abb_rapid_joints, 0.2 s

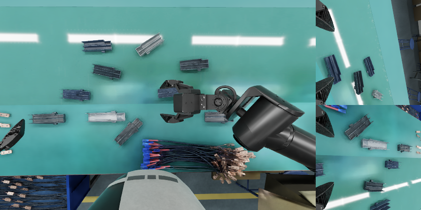R joints -30 -60 52 -137 -29 46 39, 290 -41 152, 0 67 -74, 100 1 0, 92. L joints 34 8 61 -141 0 45 -78, 261 448 224, 74 -29 -60, -38 -92 -2, 92. Camera 304 -24 725, -5 -2 -100, -1 -100 2
T_ROB_R: MoveAbsJ [-30.4,-60.2,51.5,-136.9,-28.6,45.7,39.3], vmax, fine, tool0;
T_ROB_R: g_MoveTo 92.0;
T_ROB_L: MoveAbsJ [33.7,7.6,60.9,-141.0,-0.4,44.8,-77.5], vmax, fine, tool0;
T_ROB_L: g_MoveTo 92.4;

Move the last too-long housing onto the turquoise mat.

Stop;
